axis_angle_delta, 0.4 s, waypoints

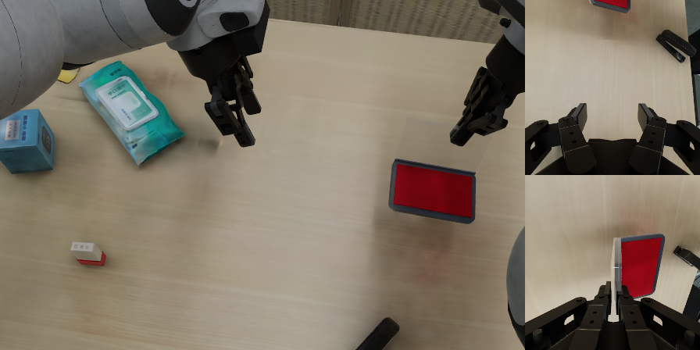R 583 -252 168, -33 28 -90, -94 2 35, 5. L 531 53 200, -24 -41 -88, -96 -3 28, 55. Camera 115 -35 893, 44 7 -90, 16 -99 0

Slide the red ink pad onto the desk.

right position: -0.4 -1.8 -5.8; rotation: -0.49 0.33 0.81 2.2; gripper: 0.0
left position: -4.0 5.4 -0.7; rotation: 0.29 -0.95 0.04 3.2; gripper: 5.5
